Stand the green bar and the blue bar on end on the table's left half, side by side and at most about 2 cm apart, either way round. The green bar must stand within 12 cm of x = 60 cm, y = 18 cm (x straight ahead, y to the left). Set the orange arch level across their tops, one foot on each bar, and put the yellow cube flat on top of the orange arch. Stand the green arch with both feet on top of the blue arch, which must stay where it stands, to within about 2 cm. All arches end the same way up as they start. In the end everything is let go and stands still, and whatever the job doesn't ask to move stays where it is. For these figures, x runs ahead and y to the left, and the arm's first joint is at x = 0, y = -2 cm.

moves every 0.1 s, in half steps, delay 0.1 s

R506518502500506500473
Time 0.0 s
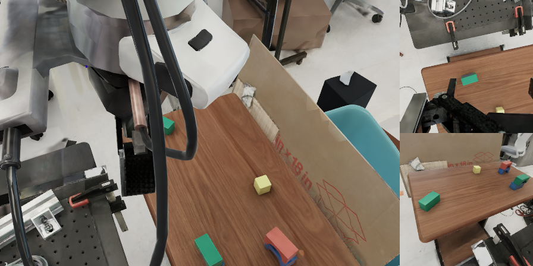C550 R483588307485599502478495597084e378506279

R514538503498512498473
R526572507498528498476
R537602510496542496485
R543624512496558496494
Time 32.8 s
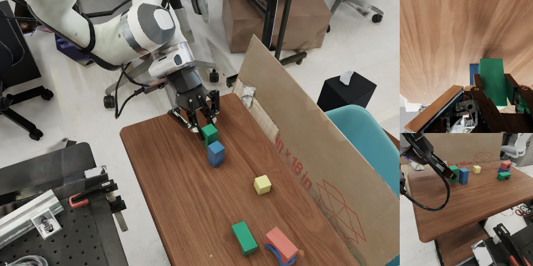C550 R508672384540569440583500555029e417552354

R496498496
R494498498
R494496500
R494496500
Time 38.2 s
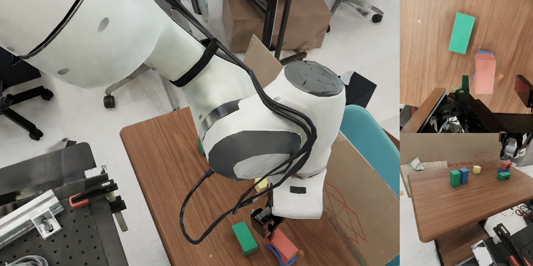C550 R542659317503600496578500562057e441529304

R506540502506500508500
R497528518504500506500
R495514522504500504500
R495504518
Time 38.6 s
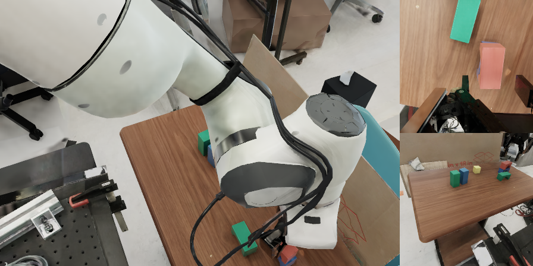C550 R543665315501600498578500563057e445532302

R497500512
R495500510
R494500508
R494500506
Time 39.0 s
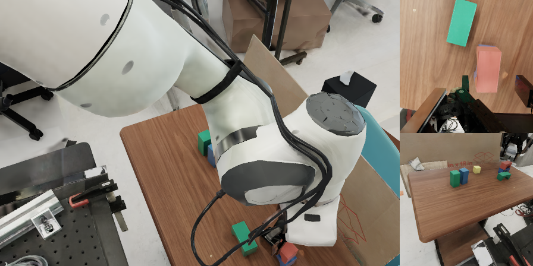C550 R543664317501600499578500563057e445532302

R494500502
R496500500
hold
hold
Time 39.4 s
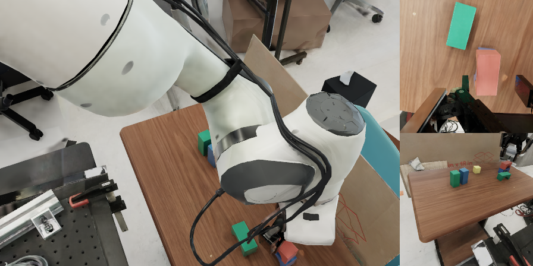C550 R543665317500600499578500562057e445532302

hold
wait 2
R500518500
R500536498500502500500
R500550498
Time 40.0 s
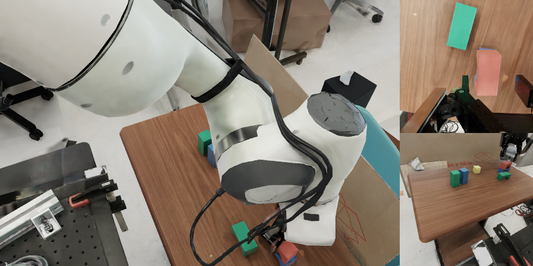C550 R542665317500600499578500562057e446532302

R504556498
R508542500
R512526501
R512512501
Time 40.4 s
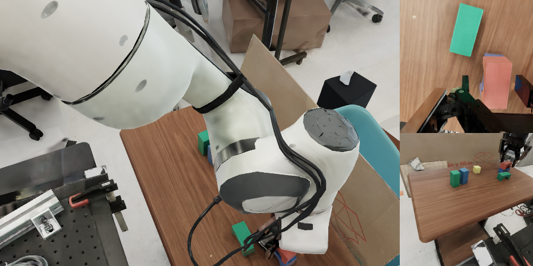C550 R541672317498600499579502562057e448535303

R512504501
R512502501500502496460
R510502501500502496460
R508504502500502496460
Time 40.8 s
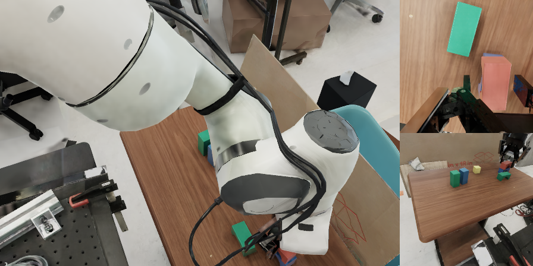C550 R542672317499600499579501562044e448536303

R504504500500502498460
R502504500500502500466
R500504500500502500471
R500504500500500500471
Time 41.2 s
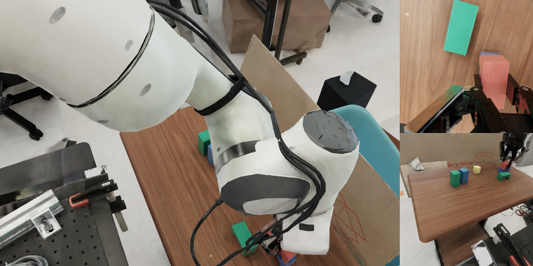C550 R543672317500600500579500561030e448536303

R500504500500500500471
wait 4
R496482504
R495458510
R475434547
R454408583500502500490
R427400622
R402400646496504502490
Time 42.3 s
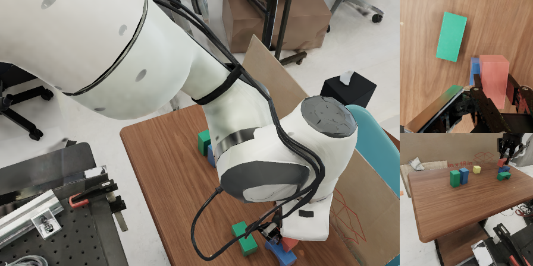C550 R543668324501600501579498562030e446534305

R386410650496506504490
R380418645494506504490
R381428639494506504490
R387436632494506502490
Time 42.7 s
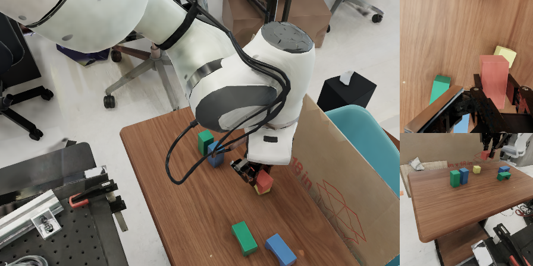C550 R529657354500600502580498560030e437527313

R393454626492504502490
R398470620492504500490
R419504587492504500490
R439530557492504500490
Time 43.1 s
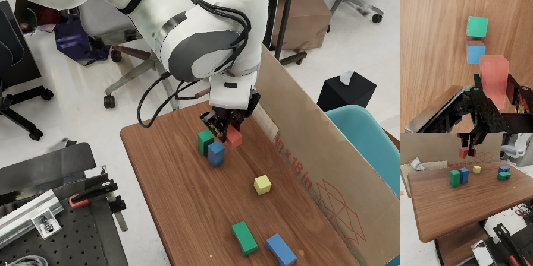C550 R515654376500600502581499559030e431526318

R465544520494504500490
R488548499494502498490
R499530488494502496490
R501508488
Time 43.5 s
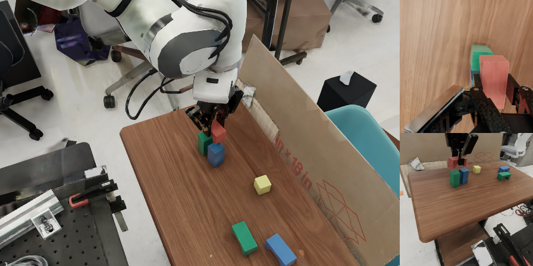C550 R510663380498600501581501558030e431528322

R501492490
R502482492
R502480492
R502480492
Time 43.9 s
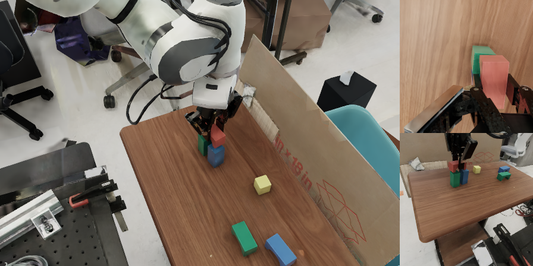C550 R510664380499600501581501558030e432529323

R500480492
R498482494
R494486494
R490492495
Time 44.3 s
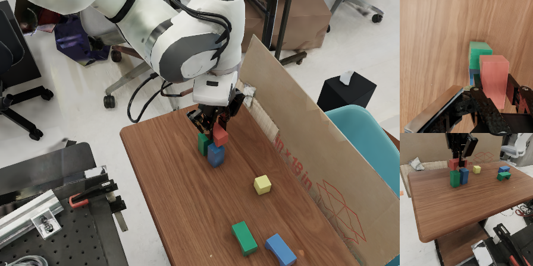C550 R512662380501600500582499558030e432529323

R488498493
R490502493
R494502494
R498502496
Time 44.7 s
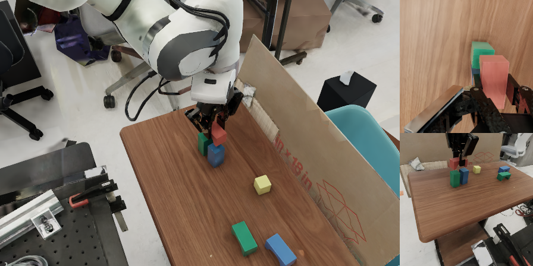C550 R510661379500600499582500558030e431528322

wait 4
R502504502
R502510502500498502490
R500514502
R500518500
R500518500500498504490
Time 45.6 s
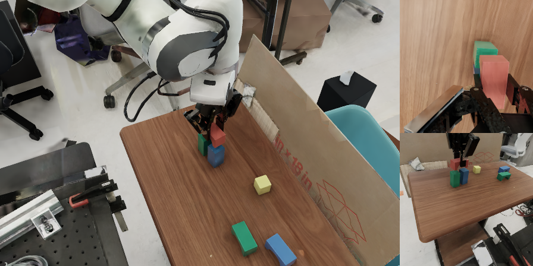C550 R510662378500600498582501558030e431528322

R500518502
R504518504
R504516504
R506516506500498502527
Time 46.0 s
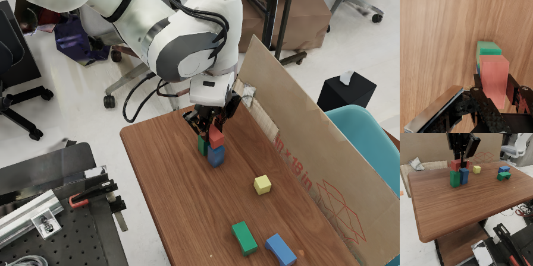C550 R509662378499600498582502558030e431528322

R506516506500498502527
R506516506500498502527
R508514506500498500519
R508510508502498500510
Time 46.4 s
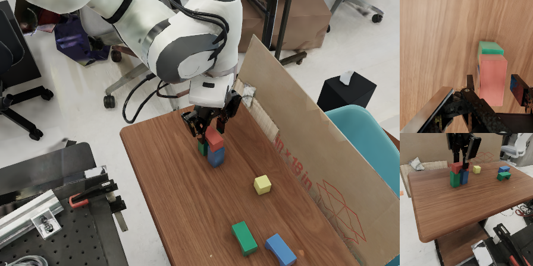C550 R509663378498600497582503558051e431528323

R508506508
R508502506
R504500504
hold
